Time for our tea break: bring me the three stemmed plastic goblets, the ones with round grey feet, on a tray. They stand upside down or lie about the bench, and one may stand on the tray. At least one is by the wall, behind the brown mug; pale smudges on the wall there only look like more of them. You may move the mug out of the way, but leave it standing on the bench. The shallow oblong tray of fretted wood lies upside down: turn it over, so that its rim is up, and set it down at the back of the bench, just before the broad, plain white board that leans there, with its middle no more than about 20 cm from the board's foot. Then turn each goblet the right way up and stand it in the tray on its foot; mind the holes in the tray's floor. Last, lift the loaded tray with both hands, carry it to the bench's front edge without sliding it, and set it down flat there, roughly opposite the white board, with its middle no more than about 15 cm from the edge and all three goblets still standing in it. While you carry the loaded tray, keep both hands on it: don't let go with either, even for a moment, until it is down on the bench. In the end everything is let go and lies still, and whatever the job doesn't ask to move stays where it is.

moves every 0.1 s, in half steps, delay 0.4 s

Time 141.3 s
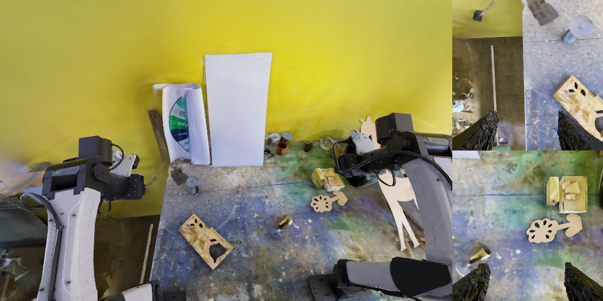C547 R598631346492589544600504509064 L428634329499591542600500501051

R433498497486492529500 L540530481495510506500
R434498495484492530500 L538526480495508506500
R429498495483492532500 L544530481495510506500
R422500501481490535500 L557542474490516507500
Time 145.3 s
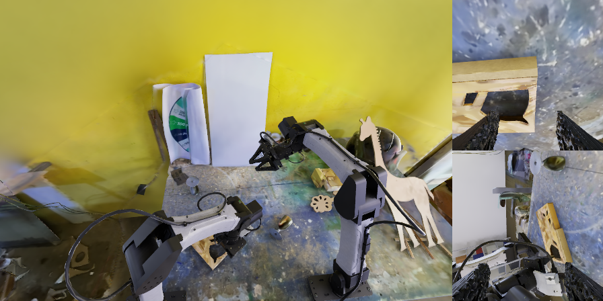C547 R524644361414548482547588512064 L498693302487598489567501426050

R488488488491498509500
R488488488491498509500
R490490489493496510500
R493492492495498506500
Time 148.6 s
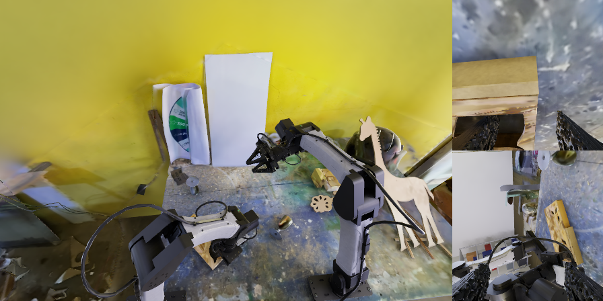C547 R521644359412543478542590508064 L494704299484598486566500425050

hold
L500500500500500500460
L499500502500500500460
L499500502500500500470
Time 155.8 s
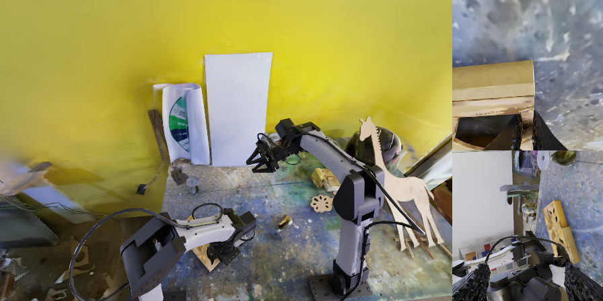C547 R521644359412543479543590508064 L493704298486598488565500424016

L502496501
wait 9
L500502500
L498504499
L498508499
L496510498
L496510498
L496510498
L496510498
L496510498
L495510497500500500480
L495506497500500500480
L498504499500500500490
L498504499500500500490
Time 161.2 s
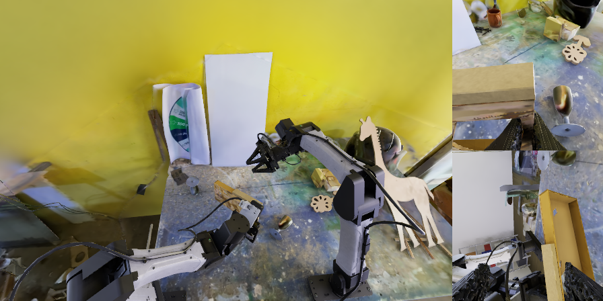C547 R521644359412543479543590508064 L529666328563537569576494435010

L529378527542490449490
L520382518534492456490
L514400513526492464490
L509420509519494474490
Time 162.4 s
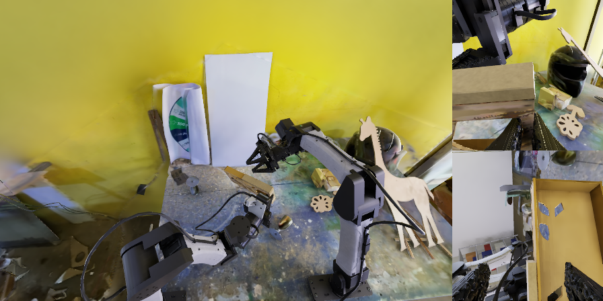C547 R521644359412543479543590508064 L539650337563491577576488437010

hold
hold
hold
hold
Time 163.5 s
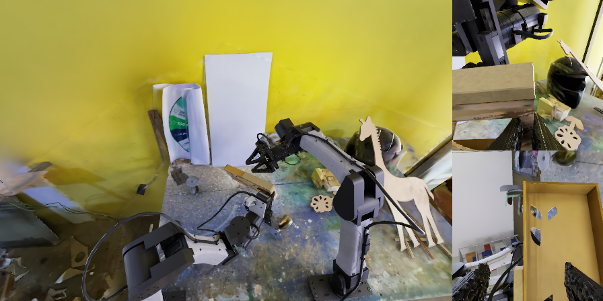C547 R520644359412543478542590508064 L540647337561486578577487437010

R477502502
R479502501
R479506501
R486506502
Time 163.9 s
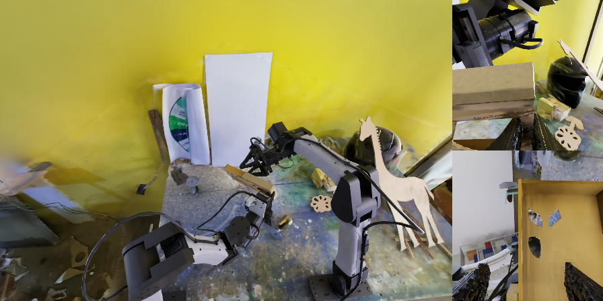C547 R515648357413543476542590507064 L540647337561486578577487437010

R488506503
R486504502
R488504503500500500500
R490502502
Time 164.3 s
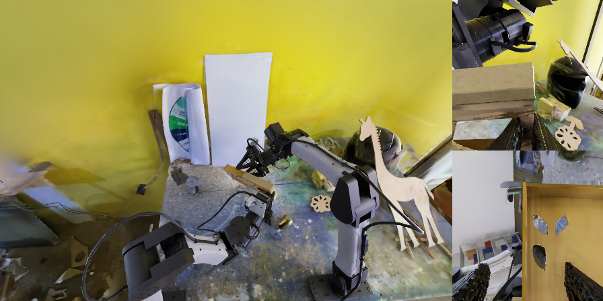C547 R512648357413542476541591508064 L540647337561486578577487437010

R494500504
R496500505
R496500505
R496500505
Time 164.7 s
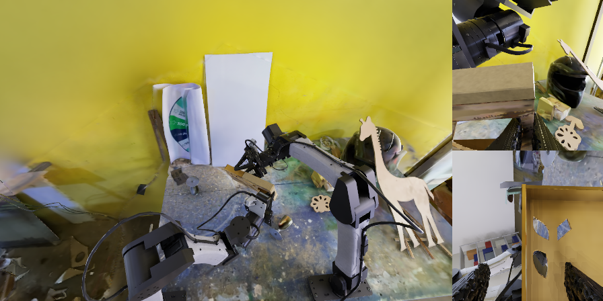C547 R510649356413542476542591508064 L540647337561486578577487437010

R496500505
R496500505502502501470
R497500505502502501470
R498502504502500501485
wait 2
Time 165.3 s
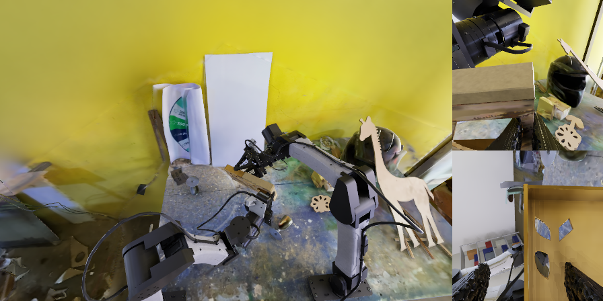C547 R510649356413542476541591507057 L540647337561486578577487437010

hold
R501504498501500498465
R501504498501500498465
R501502498501500498488
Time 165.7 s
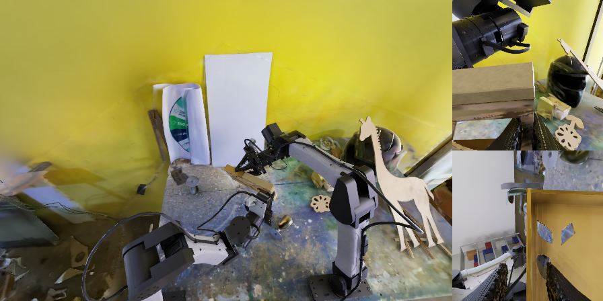C547 R509649357412542476541591508035 L540647337561486578577487437010

R501502498
hold
hold
hold
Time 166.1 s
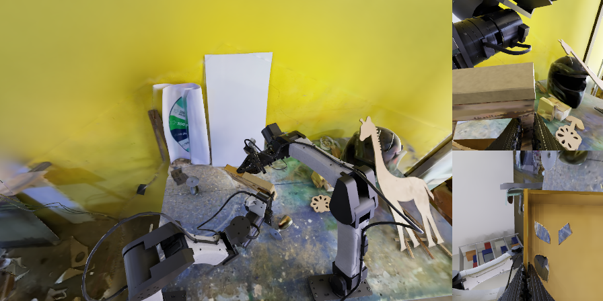C547 R509649357412542477541591508003 L540647337561486578577487438010

hold
hold
hold
L500500500500502500536
L500500500500502500536
L501500498500502500524
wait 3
L493500492
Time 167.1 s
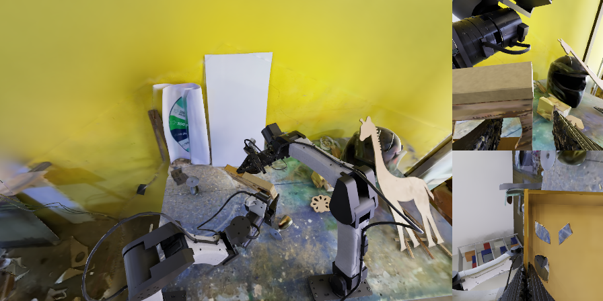C547 R509649357413543477542590509003 L540647337561486578577487438045

L487502485
L470506466
L453508449500500500500
R498500499502498501498 L431504450498494499540
R498504499506494501498 L415494465500486496540
R498504499507494499498 L425488485501484494530
R496510500514490498498 L422500501497478496510
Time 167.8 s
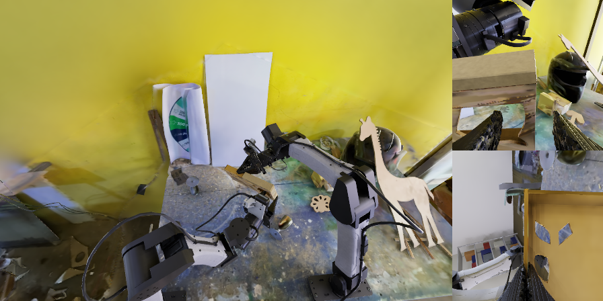C547 R510650357413543477542590509003 L538651335562489578577488437045

R493514506521486497498 L417508512494476499505
R489518508526484497498 L403516518490472502500
R490526511529482496498 L396522524488470503500
R490536511529482494498 L394534528484468506500
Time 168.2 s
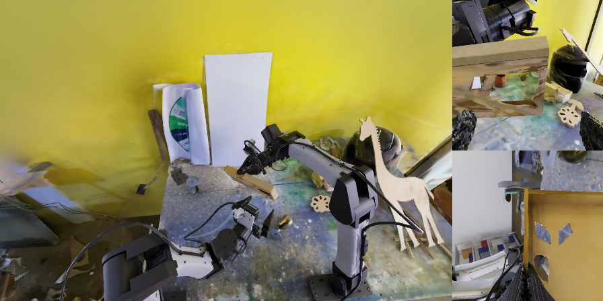C547 R510650356413543476541590512003 L529653329561492579578488439091

R492538512529480494498 L395546526482470509500
R490538513532480493498 L396550524481470511500
R491536514532480493498 L396550524481470511500
R492536512532480493498 L397550522481470511500
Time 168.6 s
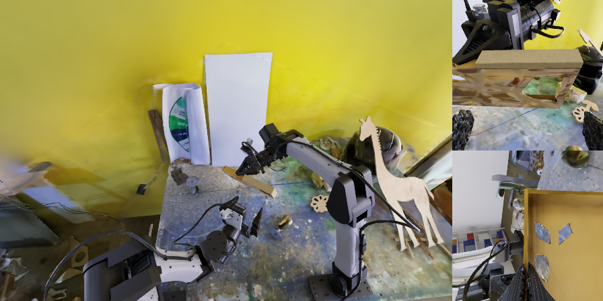C547 R509651356415547475540587528003 L517653330553494585584487447093

R491536514532480493498 L399554528480470510500
R491536514532480493498 L402556534479470512500
R491538515532480493498 L406556535479470512500
R491540515532480493498 L413558539479472512500
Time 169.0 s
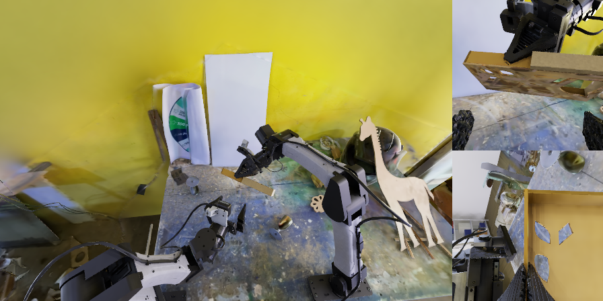C547 R508655356419553474538581545003 L503658335541502591590487459093

R491540515532480493498 L417556541479474512500
R491542515534480494498 L421554545480476510500
R490546517534480494498 L429556548480478510500
R490554517534480494498 L436552552480478510500
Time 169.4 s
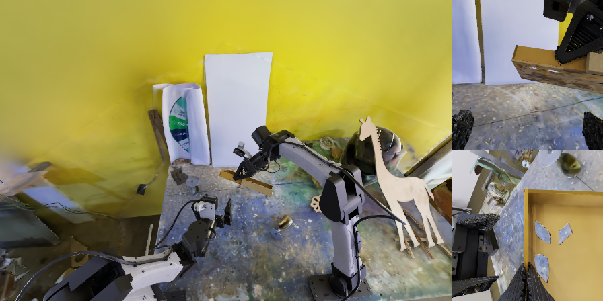C547 R507658356423559474535571561003 L489663341526510596596489475093

R488560521534480494498 L440542553482478509500
R492554521524486496498 L461524537489486506500
R492560523527486495498 L457526535489484506500
R490568522531484495498 L450532541488482507500
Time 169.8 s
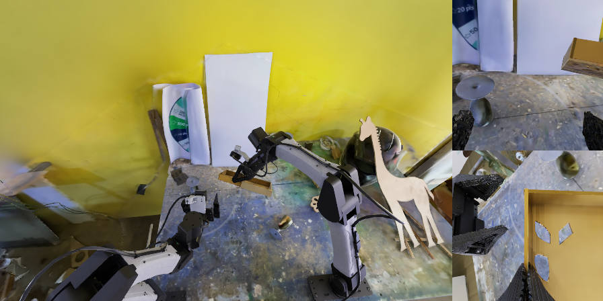C547 R506662355428565476529560575003 L476671349511521597599493490093

R488570521531484495498 L443534546486480507500
R485572522539478496498 L449530538488482507500
R483574527546476497498 L460524530490486507500
R482582529551472495498 L476518518493492506500
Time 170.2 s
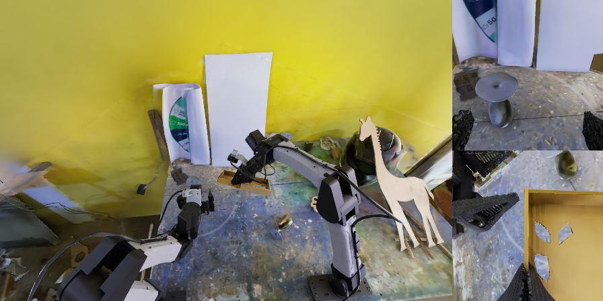C547 R505667355431569478523550584003 L468675356501527596600496500093

R481582531555472495498 L484514510494496504500
R478580532557472496498 L492508503
R480582533554472497498 L492506503
R483574536547478498498 L492506503
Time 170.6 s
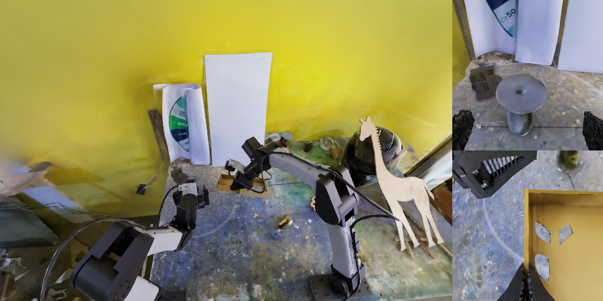C547 R504677355436574481513535593003 L461679362492531595600499509093

R484564539539484501498 L492504503
R487556536528492502498 L493504501
R489554532520496500498 L496504500
R489550528513500501498 L497504501
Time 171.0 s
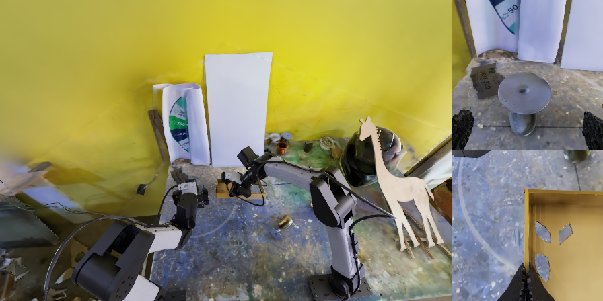C547 R503688354441580487499514599003 L460680362492533594600499509093

R489548524509500500498
R491546520506502501498
R493542519504502500498
R494542517
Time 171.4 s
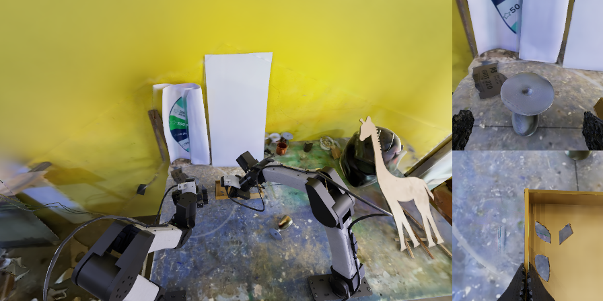C547 R502694356441580493492503600003 L460680363491533594600500510093

R494542517
R494540517
R495534515
R495528515
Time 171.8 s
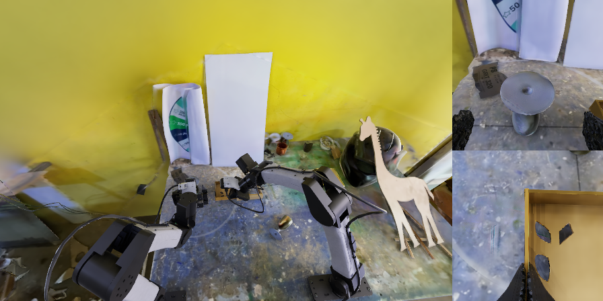C547 R502697357441580494492502600003 L460680363491534594600500510093

R495526515
R496526514
R496526514
R499522513
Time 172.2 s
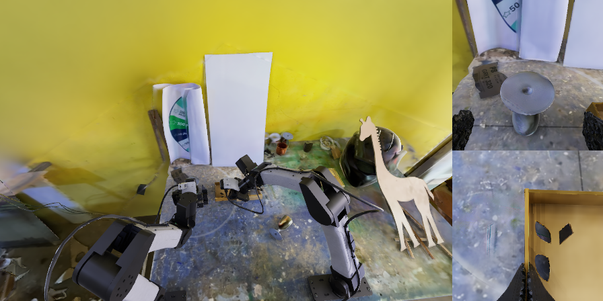C547 R502699357441580494492502600003 L460680363491534594600500510093

R498514508
R499504506
R500498504
hold
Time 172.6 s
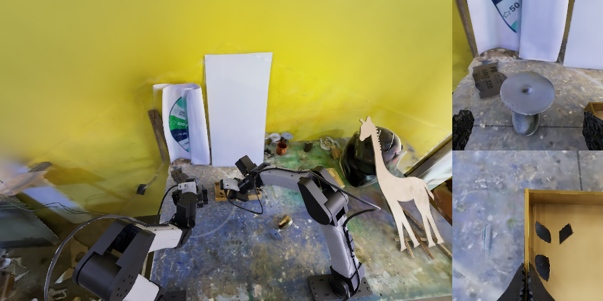C547 R501701358441580495492501600003 L460680363491534594600500510093

hold
hold
R502500501500502500504 L499502506
R500502500 L499504513
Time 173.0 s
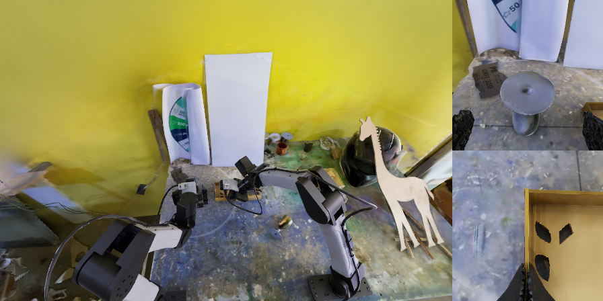C547 R501703359441580496492500600003 L460680363491534594600500510093

R500502500500500500537 L495508529
R500500500500500500537 L495510544
R500498500500500500522 L497510554
L500506557508502497500
R504492500 L503498546508502497500
R511484501 L505492536508502497500
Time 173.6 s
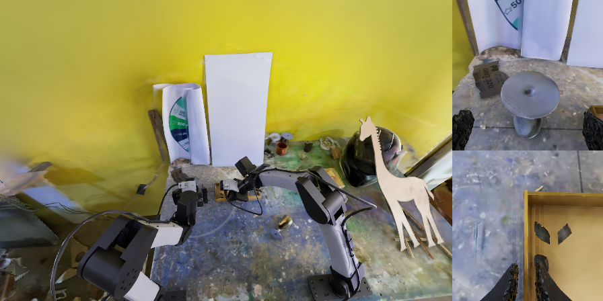C547 R501703359441581496492499600028 L459682365489535593599501511093

R522462501 L506486520508504497500
R532442502 L506486511508504497500
R537420497 L504490506507502499500
R539396503 L505490504505502498500
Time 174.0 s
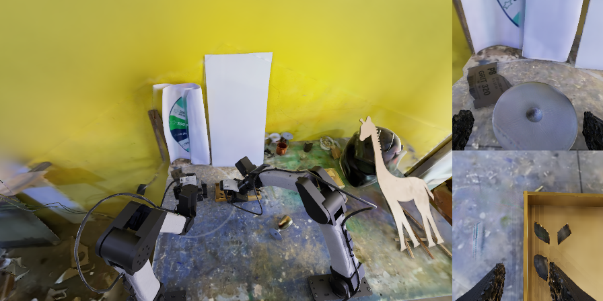C547 R501703359441581496492499600039 L457686373488537592599502512093

R531396504 L505492504505502498500
R521406503 L503490504505502498500
R511428501 L503492504505502498494
R509444500 L502494501503500499494
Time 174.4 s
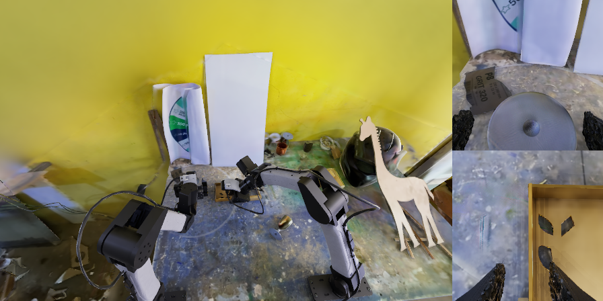C547 R504701358442582494493501600039 L458686374489535593599501511093

R506450501 L500498500503500499488
R505450504504498506500 L500502500500500500488
R504448506504498506500 L501502498500500500488
R504448506506498507500 L499504497498500499488
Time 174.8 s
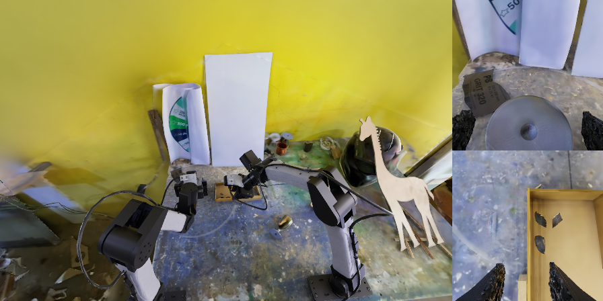C547 R506694358443582495493501600039 L458684375490534594599500511090

R502452505506500507500 L499504497500500500488
R499464502504500506500 L499504497500500500488
R496484498 L499504497498500499488
R499500497 L499504497497500501488
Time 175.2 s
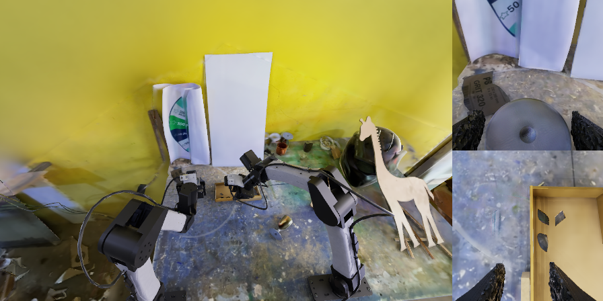C547 R507693358443582494492502600039 L458684375490533594599500511072

R502508496 L499504497497500501494
R501508498 L499504497497500501494
R500502500501502503540 L499494497497500501494
R501494503501504507540 L499482497497500501504
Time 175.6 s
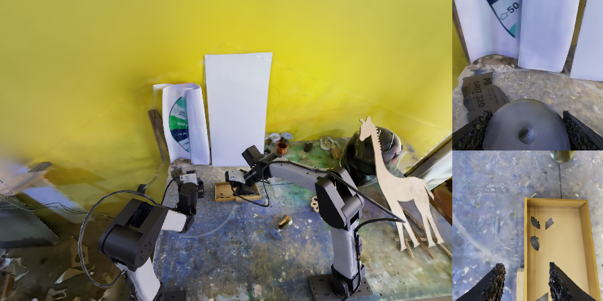C547 R507687359441580497492498600039 L458684375490532594599500511060

R501476507507510519534 L499458497496500498500
R501458512513514528515 L501432498
R497436516519520540507 L507424508493500486500
R488420525523522546500 L514426518490500475500
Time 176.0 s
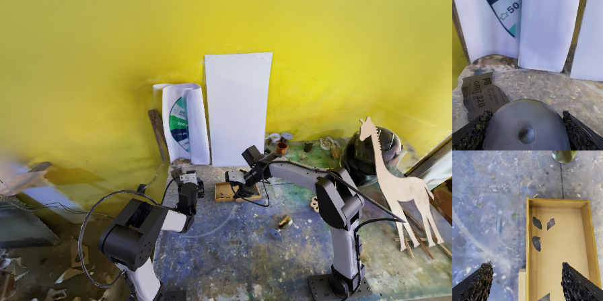C547 R507687359440580496492499600069 L458684375490532594599500511060

R486416529525524551500 L517456519478500463500
R485416533525524551500 L521480516469500457500
R485416533524524553500 L524492514466502451500
R485412533525524554500 L528492511465502448500
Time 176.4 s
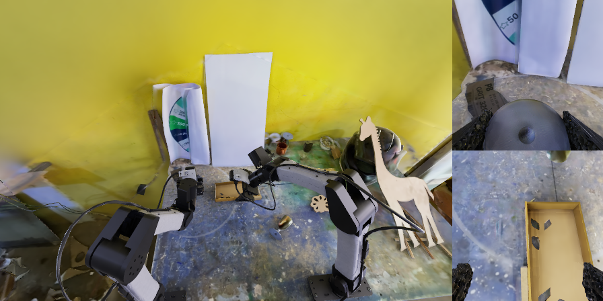C547 R509682358432573503498495600093 L459676376491534594599498510060

R487406532525526554500 L530492512464502445500
R489400532527526555500 L532494513464500445500
R491394533529526556500 L532502511461502446500
R494392532529526556500 L533512509458502447500
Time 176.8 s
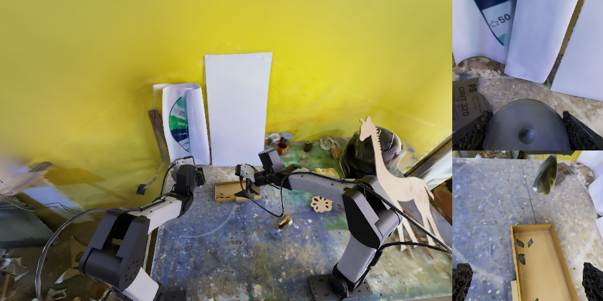C547 R509673360419557517511486598093 L462672381499545589598481511060

R493400534528526553500 L534514507457502446500
R490404535525526549500 L535508510459502446500
R481422535522524539500 L536502508459502446500
R473444534517520530500 L535500505459502446500
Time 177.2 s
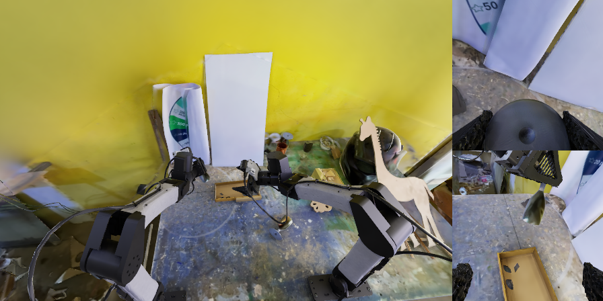C547 R508663362411536529524482595093 L465668386512554583590458514060

R471470528510516520500 L534498498459502446500
R470488526505512513500 L533496491459502446500
R478490523504510511500 L531496481459504446500
R484488519504510511500 L532492480460504444500
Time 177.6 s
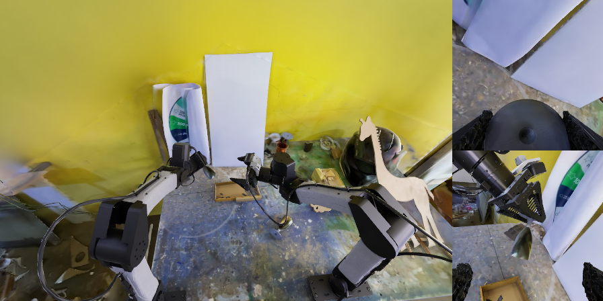C547 R507652366409516539535478591093 L469668390527562574577440521060

R488490516505510509500 L531490477460504444500
R488492516505510509500 L531488477460504444500
R489492515505508509500 L533486478460504444500
R487492514505508509500 L532484480462504445500
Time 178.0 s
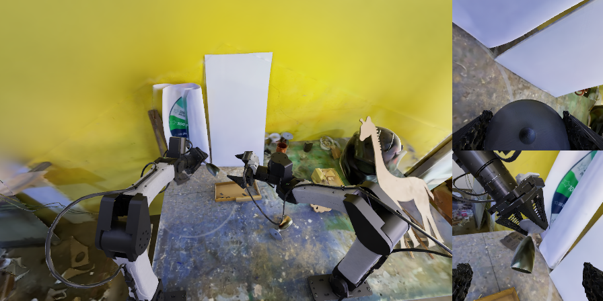C547 R504651367409512540537478590093 L472667391543564564561427531060

R490492513506508507500 L532482480462504445500
R494488508506506507500 L530480479462504445500
R498486508505504504500 L529476480462504445500
R500490504 L529474485464504445500
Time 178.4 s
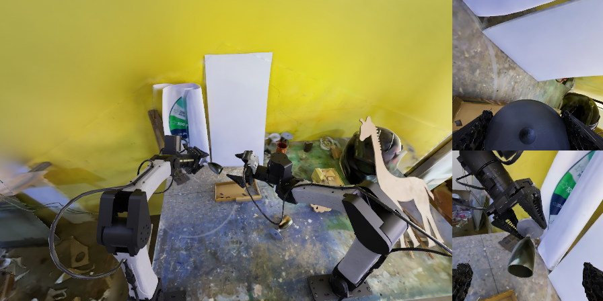C547 R504651368410511542539479590093 L475666389559559554541420543060

R499496502 L524474491474504457500
L523472493476504458500
R501506498 L523472493477504456500
R501506498 L519476491478504461500
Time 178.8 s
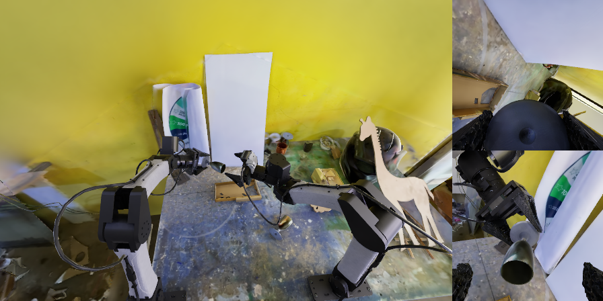C547 R502650369411508544542478588093 L477665387573552545522420557060

R501506498 L516488490479506466500
R501506498 L512498488482506476500
R501506498 L510506489485504484500
R501506498 L507508490489504490500
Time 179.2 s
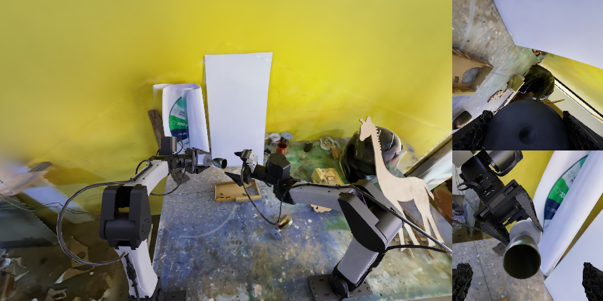C547 R502649370411507545542478588093 L480662386582541541507424564060

R501506498 L507508490490504493500
R501506498 L505510489490504493500
R501504498 L504510491492502494500
R500504500 L503510493492502494500
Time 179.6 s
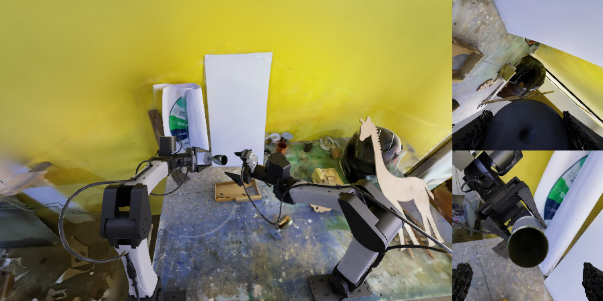C547 R502649370411507545542478588093 L481659386585535539500426567060

R500504500 L503508495495502497500
R500504500 L501504498
R500504500
hold
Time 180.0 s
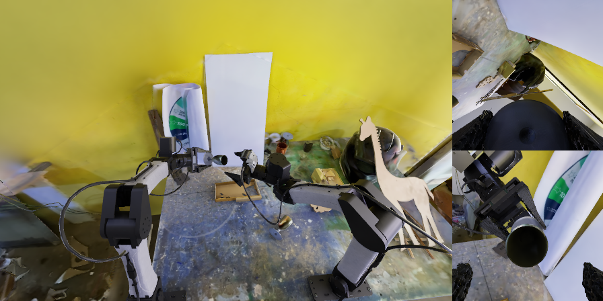C547 R502649370411507545542478588093 L482660386587534537499428569060

hold
hold
hold
hold
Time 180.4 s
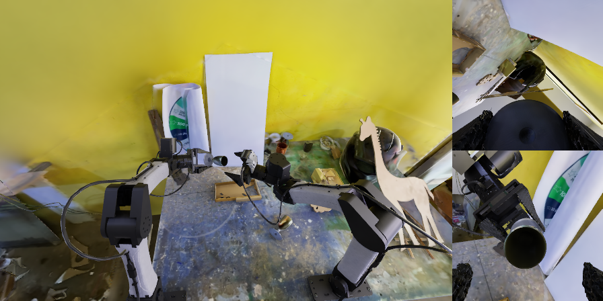C547 R502650369411508545542478588093 L482661385587533536498429570060

R495500502
R489500506
R474502512
R464502516
R465504512
R472504513
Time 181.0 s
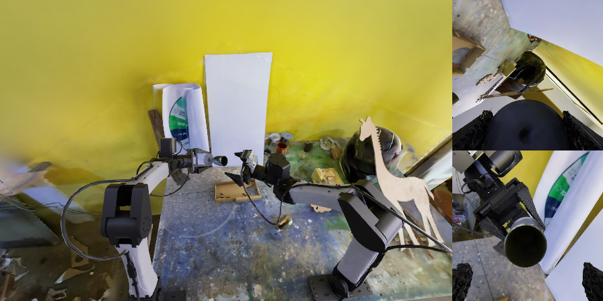C547 R502650370411508545542478588093 L482661385587533536498429570060

R476502513
R478500514
R479500512
R481502511
